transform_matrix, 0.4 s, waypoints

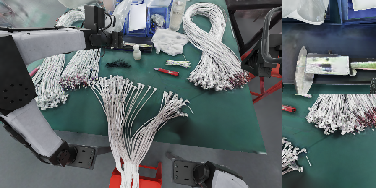R 274 -303 298, 45 1 -89, 2 -100 0, 94. L 557 169 90, 74 -5 -67, -7 -100 0, 82. Camera 86 -56 522, 38 10 -92, 12 -99 -6
right matrix: 0.893 0.019 0.450 0.274 0.017 -1.000 0.007 -0.303 0.450 0.001 -0.893 0.298; gripper: 0.094
left matrix: 0.672 -0.075 0.737 0.557 -0.051 -0.997 -0.054 0.169 0.739 -0.001 -0.674 0.090; gripper: 0.082

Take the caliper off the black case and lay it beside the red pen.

left matrix: 0.654 -0.068 0.754 0.593 -0.044 -0.998 -0.052 0.164 0.755 0.001 -0.655 0.056; gripper: 0.080
